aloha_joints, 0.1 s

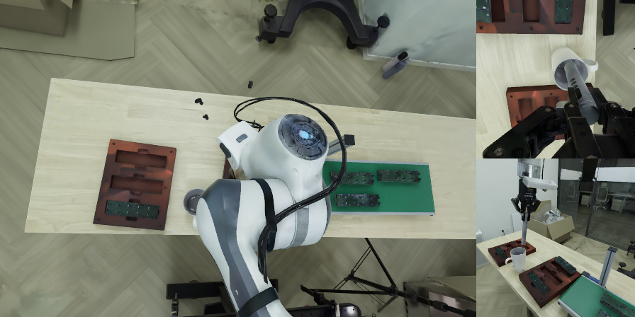R joints -7 3 15 -122 7 121 -78, 522 97 333, -9 11 -99, -98 14 11, 22. Camera 454 204 1004, 20 -18 -96, -3 -98 18
[-0.126, 0.056, 0.262, -2.131, 0.128, 2.118, -1.357, 0.24]

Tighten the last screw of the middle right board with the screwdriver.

[-0.120, -0.007, 0.270, -2.170, 0.175, 2.139, -1.345, 0.00]
